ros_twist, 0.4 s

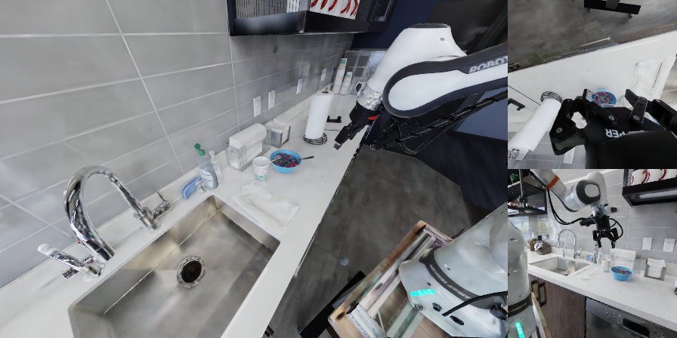R 426 -46 270, 24 -6 -97, -10 99 -9, 88. Camera 158 511 596, 66 -38 -65, -52 -85 -3

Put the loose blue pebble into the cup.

twist: {linear: {x: 0.019, y: -0.019, z: -0.058}, angular: {x: 0.02, y: 0.06, z: 0.02}}
gripper: {position: 0.045}
